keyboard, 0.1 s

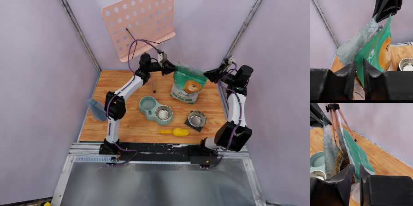R 312 588 564, -71 5 71, 71 6 70, 11. L 124 589 608, 99 -10 4, 6 19 -98, 14. Camera 941, -1 86 51, 100 1 0

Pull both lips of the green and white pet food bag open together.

R> x8 L> x7
